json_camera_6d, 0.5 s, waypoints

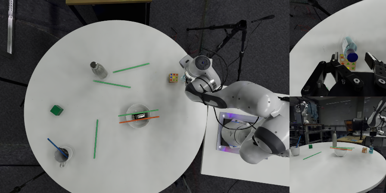R 256 -122 1301, -1 8 100, -8 99 -8, 68. Camera 1389, 0 -9 -100
{"arm": {"position": [0.256, -0.122, 1.301], "rotation": [0.997, 0.076, 0.007, -0.076, 0.994, -0.081], "gripper": 0.068}}

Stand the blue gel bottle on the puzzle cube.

{"arm": {"position": [0.262, -0.122, 1.300], "rotation": [0.999, 0.052, -0.005, -0.052, 0.995, -0.083], "gripper": 0.068}}
